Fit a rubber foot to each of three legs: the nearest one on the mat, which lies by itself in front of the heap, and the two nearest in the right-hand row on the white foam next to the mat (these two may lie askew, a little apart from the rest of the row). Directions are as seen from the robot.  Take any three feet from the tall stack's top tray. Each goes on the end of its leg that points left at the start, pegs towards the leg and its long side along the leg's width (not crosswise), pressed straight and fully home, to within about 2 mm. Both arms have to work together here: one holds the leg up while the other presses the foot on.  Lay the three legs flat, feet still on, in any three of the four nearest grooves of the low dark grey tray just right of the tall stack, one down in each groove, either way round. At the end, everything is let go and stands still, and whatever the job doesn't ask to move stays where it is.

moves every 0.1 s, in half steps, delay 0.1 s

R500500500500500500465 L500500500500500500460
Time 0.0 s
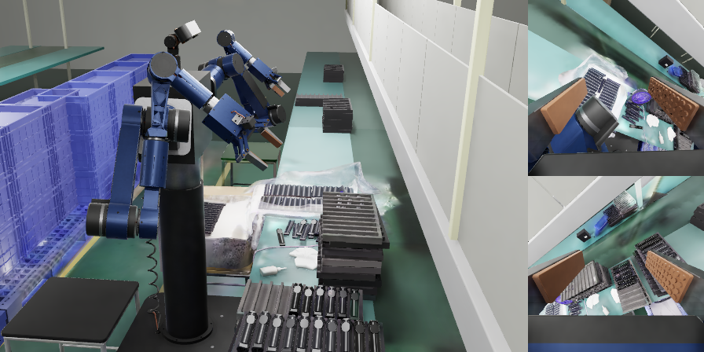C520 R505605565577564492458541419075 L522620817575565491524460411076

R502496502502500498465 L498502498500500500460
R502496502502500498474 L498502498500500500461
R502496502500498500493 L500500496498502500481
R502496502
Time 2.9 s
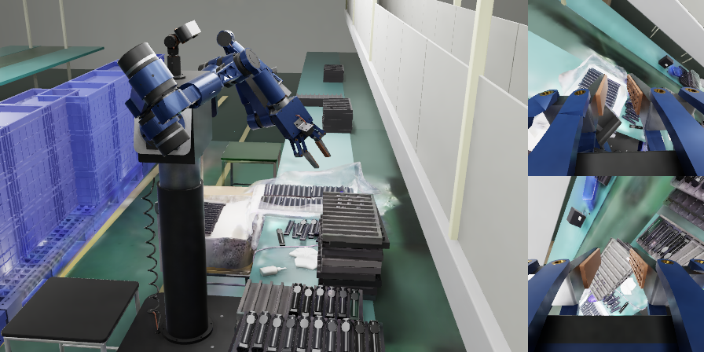C520 R537626618556583502429549449039 L522619817575565491523460411026

R462624615519504530500
R452614602519506530500
R449596588517506526500
R451578572512506523500
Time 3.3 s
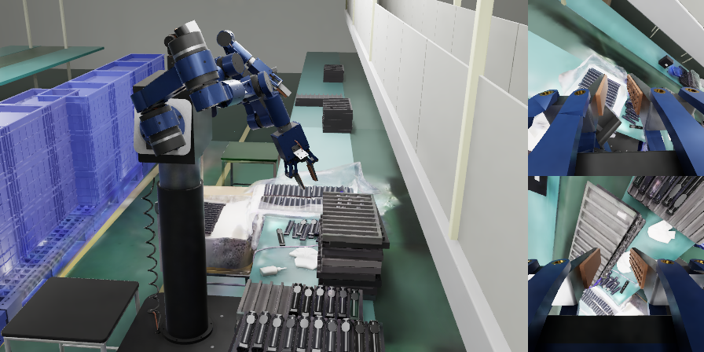C520 R530651642537592514417539460039 L522619817575565491523460411026

R461556550508504517500
R477532529505502510500
R491512511
hold
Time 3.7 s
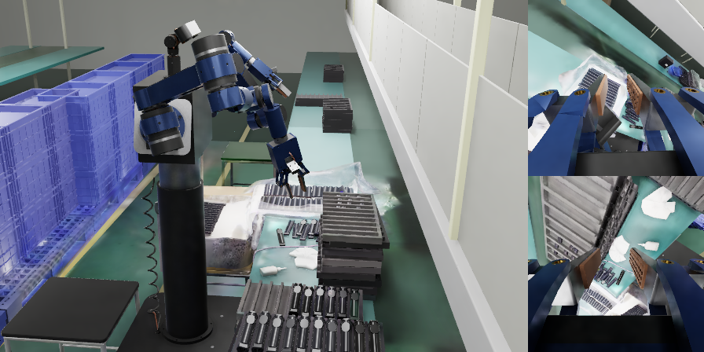C520 R523661651528594519413533464039 L522619817575565491523460411026

hold
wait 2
R503506508502500502500
R509524529505502506500
R516548555509506511500
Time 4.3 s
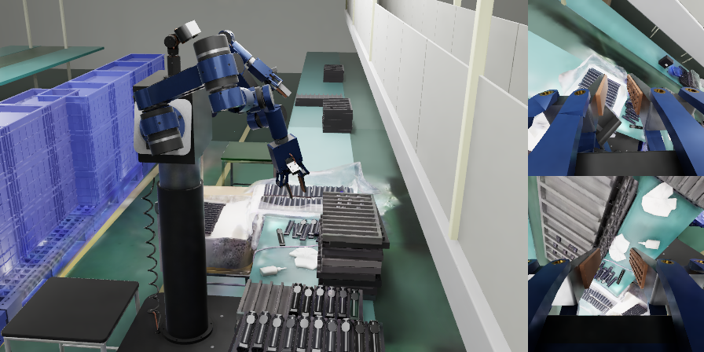C520 R524662653526594520412532465039 L522619817575565491523460411026

R514572579514508517500
R511594599516508520500
R502616614519510524500
R489628622521512526500
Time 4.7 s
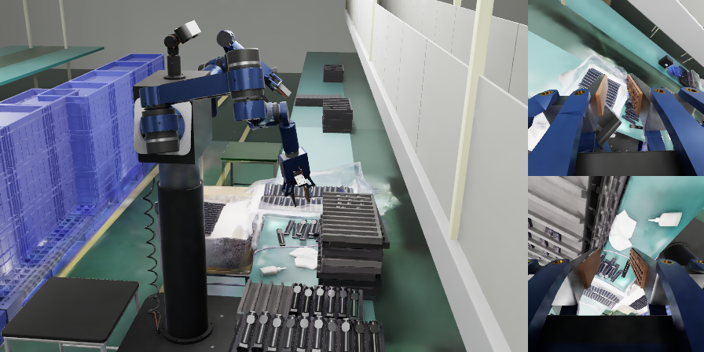C520 R528678671516594530406524475039 L522619817575565491523460411026

R467636624521512528500
R458630619519514526500
R446616612517512524500
R442598597516510520500
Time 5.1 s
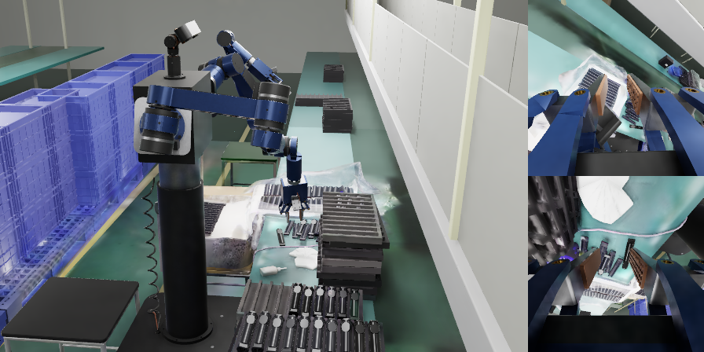C520 R522705698503590543401509487039 L522619817575565491523460411026

R449572572512510515500
R466542540505506510500
R486516516
R496502504
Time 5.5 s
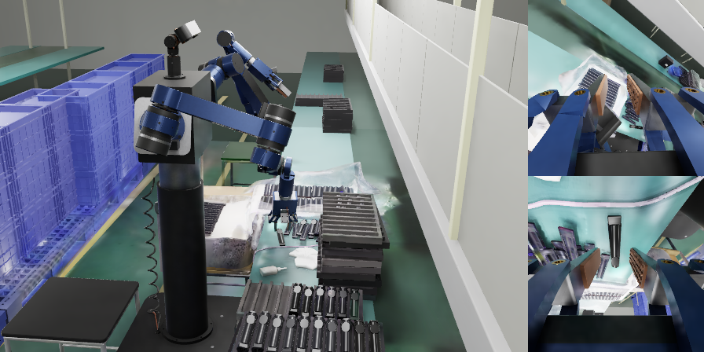C520 R514719710497587549400500494039 L522619817575565491523460411026

hold
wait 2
R502518496500498500500
R503552488500496500500
R501558486
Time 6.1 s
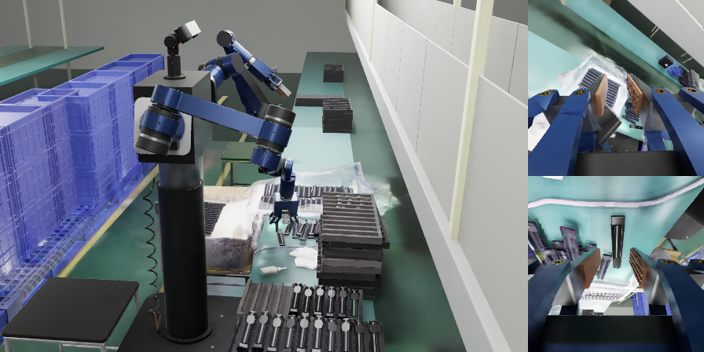C520 R515721710497587549400501492039 L522619817575565491523460411026

R495530492
R498506498
hold
hold
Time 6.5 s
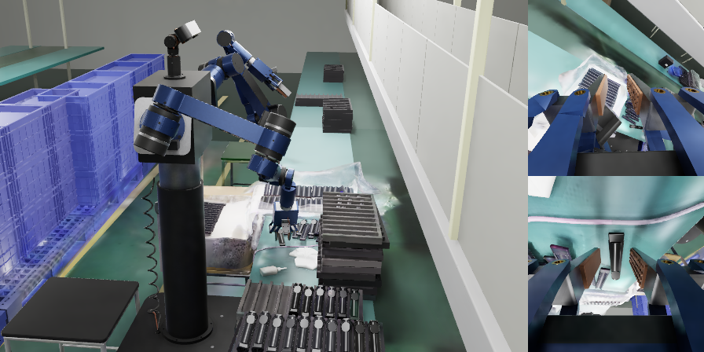C520 R514727709496587549400500492039 L522619817575565491523460411026

hold
R500502498
R500502496
R500502498
R500502502
hold
R498502502
hold
R500502500
R500502498
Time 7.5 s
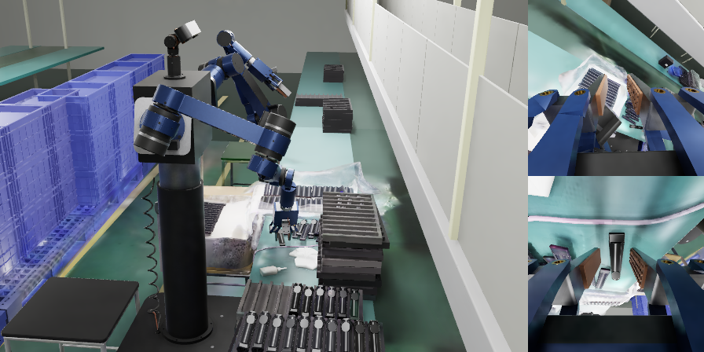C520 R514728709496587549400500492039 L522619817575565491523460411026

R500502500
R500502500
R500502500
R500504500
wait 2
R498502500
R498504500
hold
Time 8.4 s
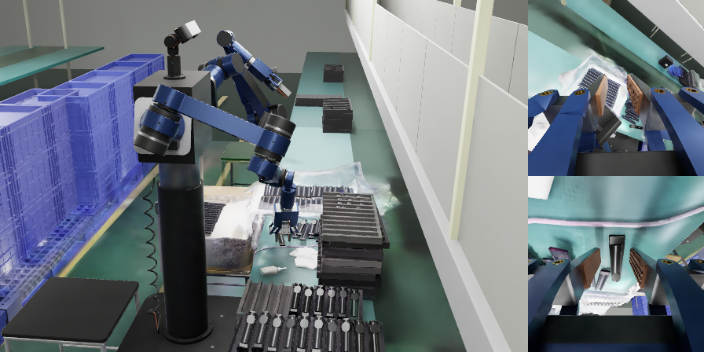C520 R514728709496587549400500492039 L522619817575565491523460411026

hold
R500502500
R500504500
hold
R500502500
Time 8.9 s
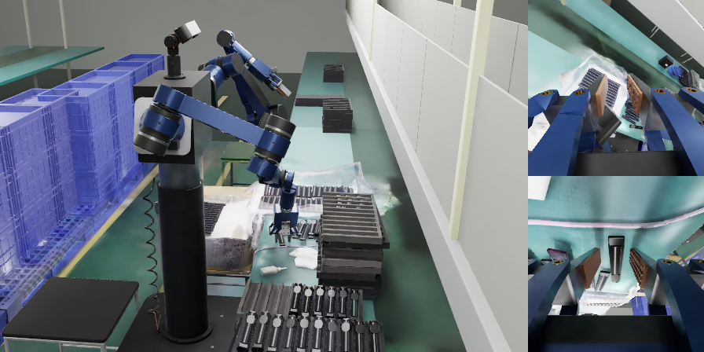C520 R514729709496587549400500492039 L522619817575565491523460411026

hold
R500502500
R500504500
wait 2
R500502500
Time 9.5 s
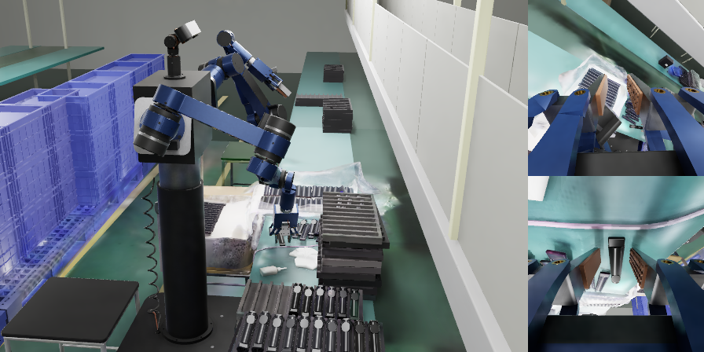C520 R514730709496587549400500492039 L522619817575565491523460411026

R500504500
hold
R500502500
hold
R500502500
R500504500
hold
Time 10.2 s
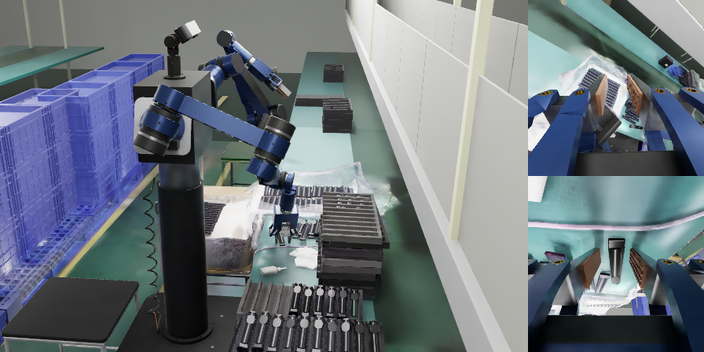C520 R514730709496587549400500492039 L522619817575565491523460411026

hold
R500502500
R500504500
R500500500
R500500500
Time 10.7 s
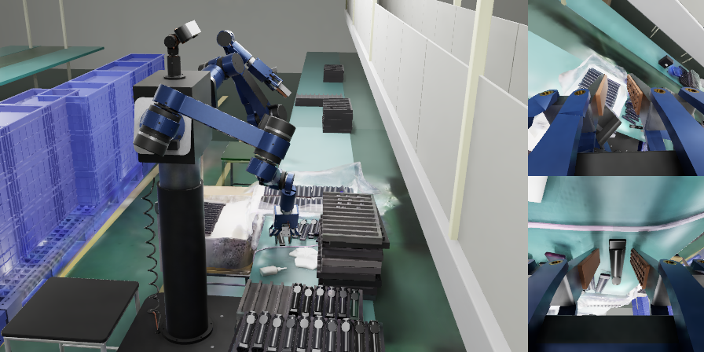C520 R515731709496587549400500492041 L522619817575565491523460411026

R500500500
R500498498
hold
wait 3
R500498500500500500460
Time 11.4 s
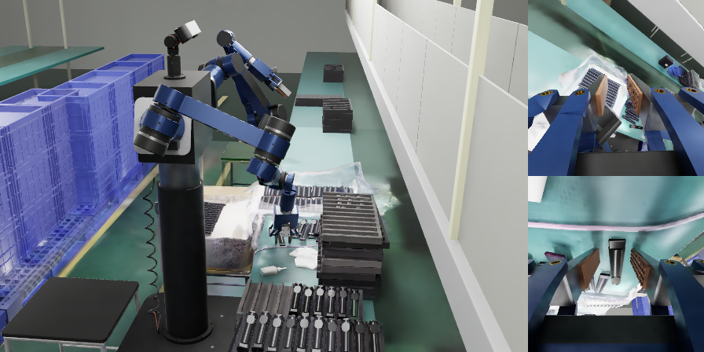C520 R515730709496587549400500492041 L522619817575565491523460411026

R500494500500500500460
R502494500500500500472
R502496498500500500481
R500498500500500500481
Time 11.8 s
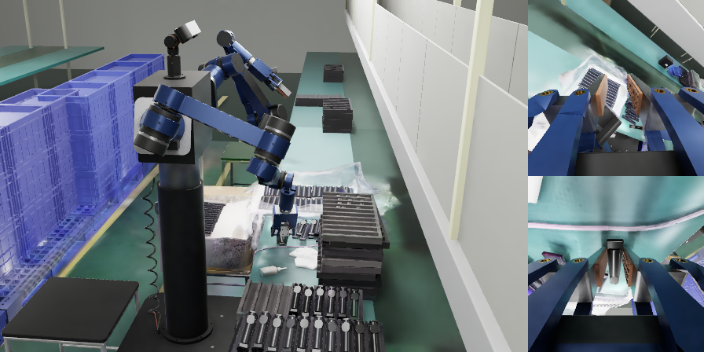C520 R514730708496587549400499492020 L522619817575565491523460411026

R500500500500500500481
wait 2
R500464498
R500428498
R504454498
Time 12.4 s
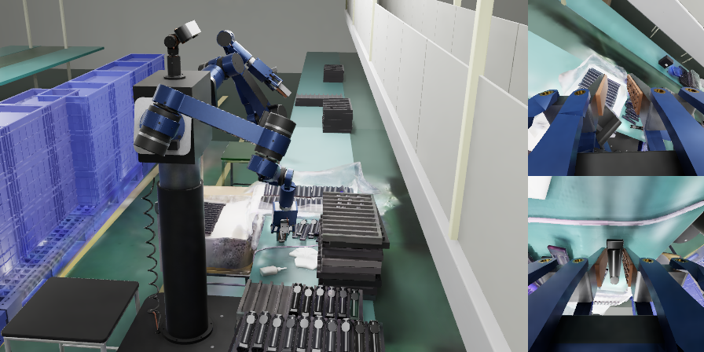C520 R513725708495587549400499492020 L522619817575565491523460411026

R506488499
hold
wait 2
R501492494
R502470482500500498490
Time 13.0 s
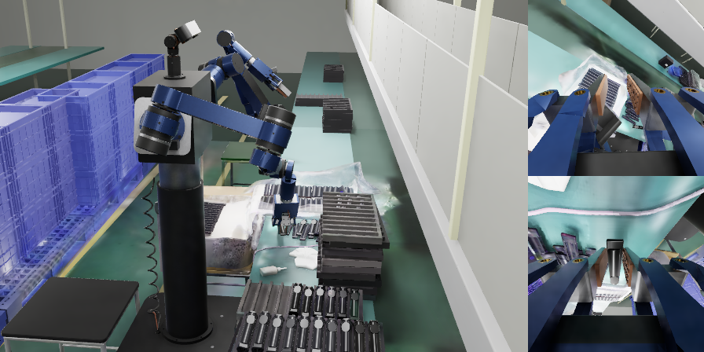C520 R514720708496587550400500492020 L522619817575565491523460411026

R504442465497498494490
R501420450497494492490
R493404438499494490490
R484396429497494488490
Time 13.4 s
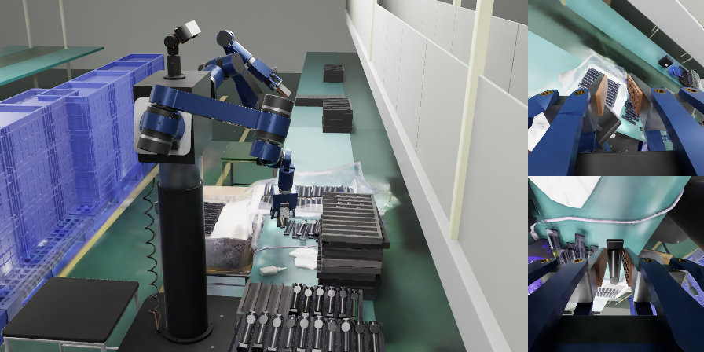C520 R513707700498588548401503489020 L522619817575565491523460411026

R476396426497494488490
R466402429497496488490
R461416432497496488490
R460434442497496490490
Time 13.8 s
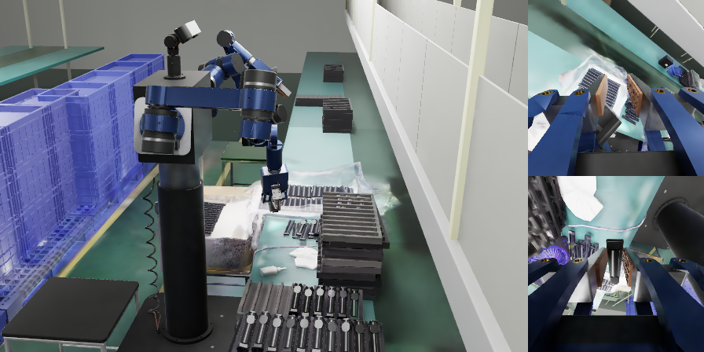C520 R505686684502589546402511484020 L522619817575565491523460411026

R467454457497498492490
R481474476497498494490
R493490491
hold
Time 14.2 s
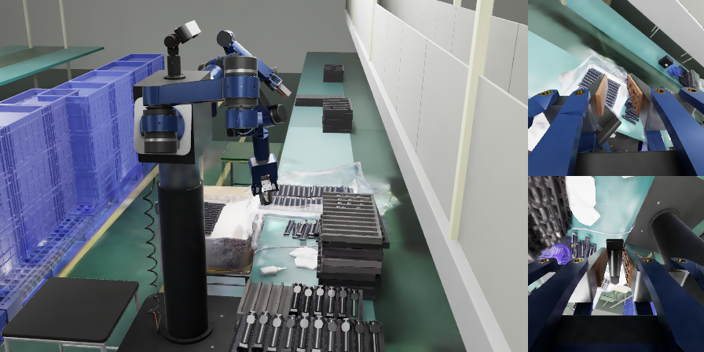C520 R499678676506590544403515482020 L522619817575565491523460411026

hold
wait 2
L500500504
L503496510502498500500
L508490515
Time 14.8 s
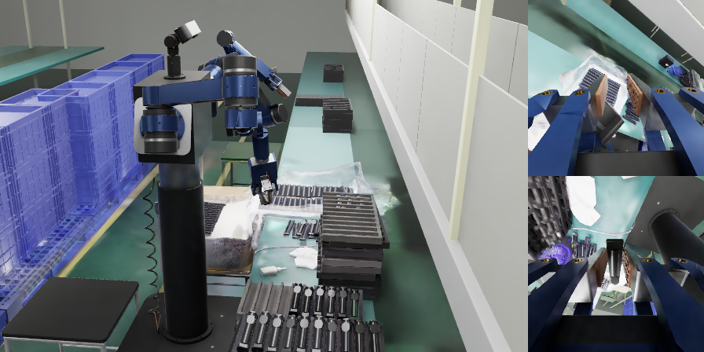C520 R499677676506590544403515482020 L522619817575565491524460411026

L509486525504498500500
L509480531
L512474535504498502500
L516468537504496502500
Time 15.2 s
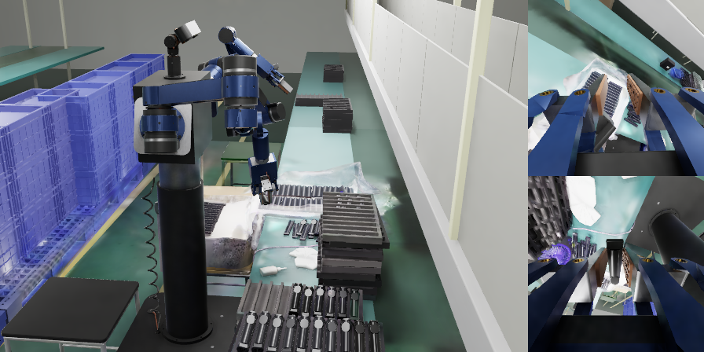C520 R499677676506590544403515482020 L525615823576565493524461411026

L514468541506496503500
L518456536506498501500
L519452530
L523448524504502504500
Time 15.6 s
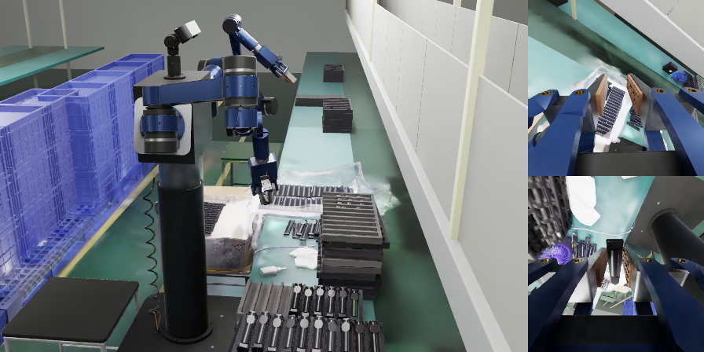C520 R499677676506590544403515482020 L529607830575565496526464410026

L528440513
L530438503501502506500
L535438486499504508500
L541438469499504510500
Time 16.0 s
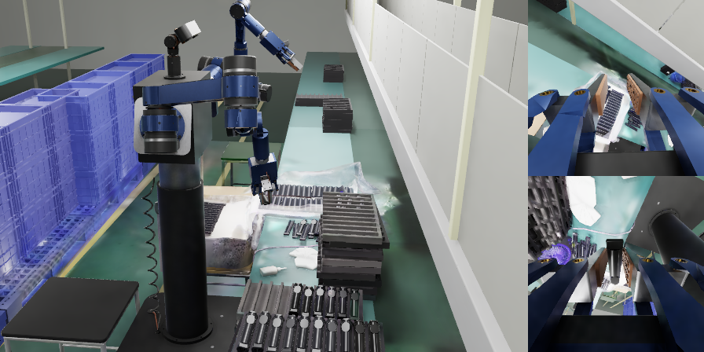C520 R499677676506590544403515482020 L535593831574567494525465410026

L547442453497504512500
L552452436494506517500
L557460415490506519500
L562472399488504521500
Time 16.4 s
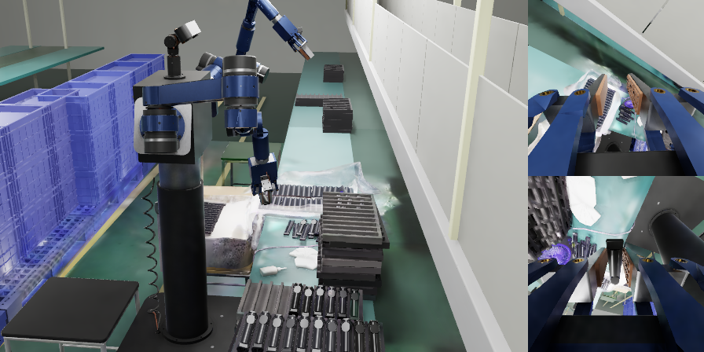C520 R499677676506590544403515482020 L546581819566574487525462411026

L566486380486504524500
L568502366485502526500
L569520356483500530500
L570538344479498532500
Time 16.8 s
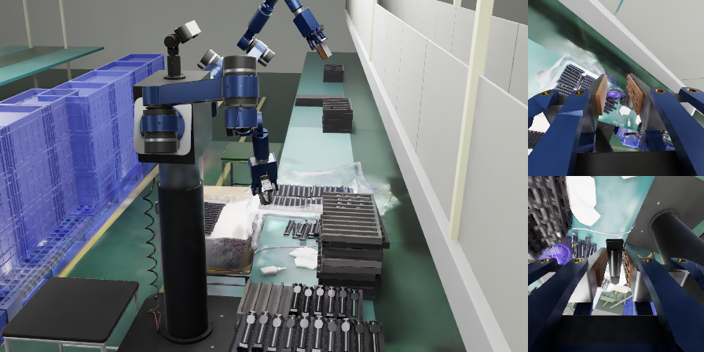C520 R499677676506590544403515482020 L560578792552582476531455416026

L565554336477494533500
L559572333478492535500
L553590333478490537500
L547606332478488539500
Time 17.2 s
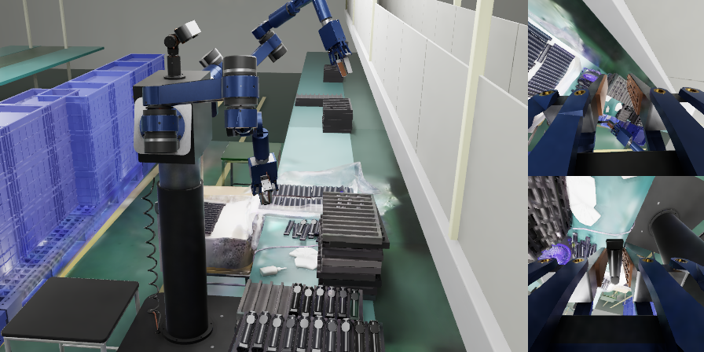C520 R499677676506590544403515482020 L574591756532587462547450427026

L537616339478484541500
L527624342480482540500
L518632351480480538500
L509632360482480538500
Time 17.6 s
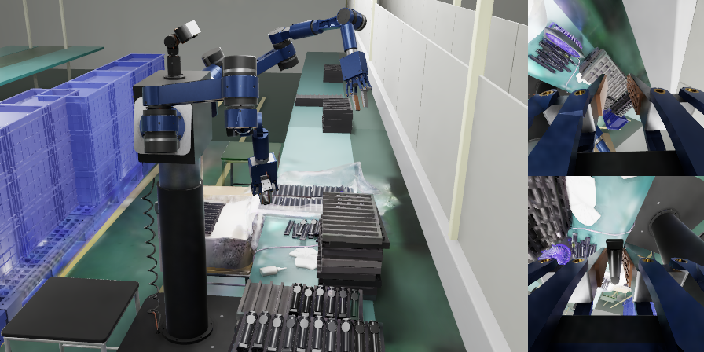C520 R499677676506590544403515482020 L582615721513585449570456444026

L503636375484478538500
L494634384486476536500
L485630395487478534500
L480620406487480532500
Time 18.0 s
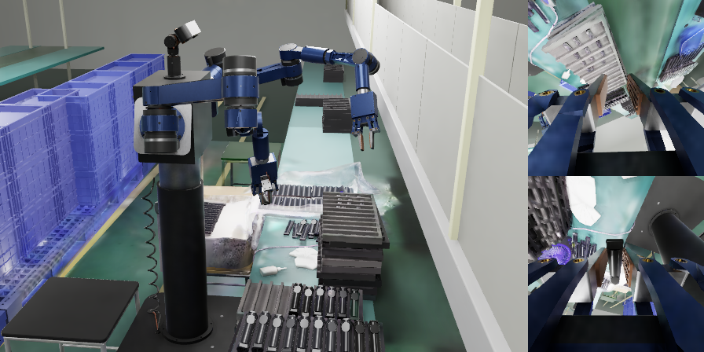C520 R499677676506590544403515482020 L583642694500579439589472464026

L475610418489480531500
L477598432493480527500
L478584442494484523500
L479570454494486519500
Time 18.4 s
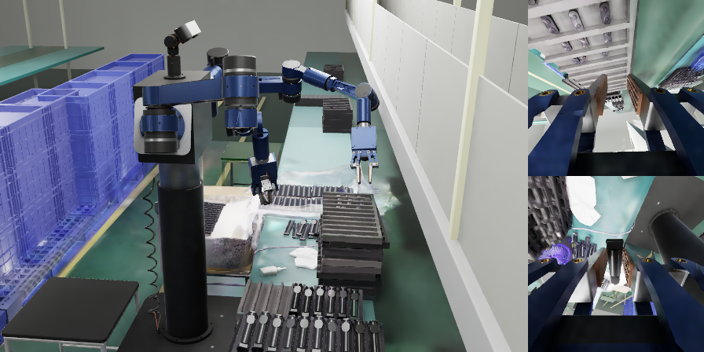C520 R499677676506590544403515482020 L579664677494573432597490480026

L482556466496488515500
L486540477497492510500
L491522489499496506500
L496508496
